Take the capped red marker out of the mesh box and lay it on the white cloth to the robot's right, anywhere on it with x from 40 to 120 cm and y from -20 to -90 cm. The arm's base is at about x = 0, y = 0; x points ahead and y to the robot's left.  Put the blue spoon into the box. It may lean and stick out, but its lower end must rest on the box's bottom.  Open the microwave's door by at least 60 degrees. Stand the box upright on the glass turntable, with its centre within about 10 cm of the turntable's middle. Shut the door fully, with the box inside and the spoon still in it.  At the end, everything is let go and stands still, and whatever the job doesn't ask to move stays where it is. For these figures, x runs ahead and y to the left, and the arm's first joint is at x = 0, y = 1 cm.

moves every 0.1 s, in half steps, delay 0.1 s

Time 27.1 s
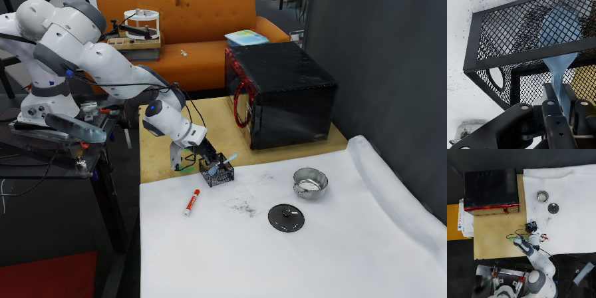C538 R501711495563577510485499599012e398582478

R498508498
R496508498
R496508498
R496508498
R496508498
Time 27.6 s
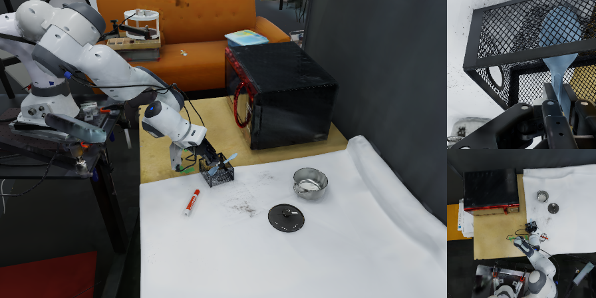C538 R501711495563576511483500598012e397582477

R496506498
R496506498
R496506499
R496506499
R496504501
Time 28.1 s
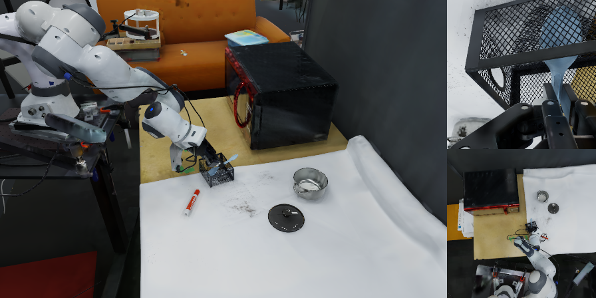C538 R501711495564576511483500599012e397583477

R496504501
R494504501
R494504501
R496502501500500502540
R496502503500500502540
R496502503500500502540
R501494504500500500534
R510484503500500500524
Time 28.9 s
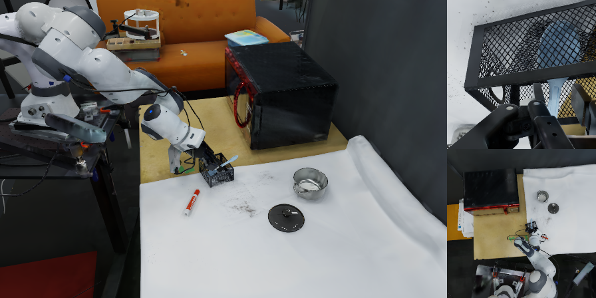C538 R499714495563577511483500598036e397584476

R510482501500500498515
R510482501500500498505
R508484501
R504488501
R500492500
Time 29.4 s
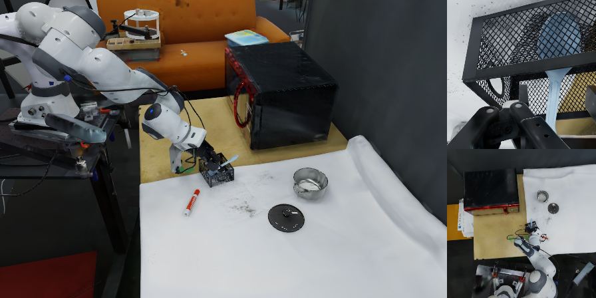C538 R501712495563576511483500598056e397584476

R496496501
R496500503
R494502503
R494502503
R488482502
R482462500
R470418496
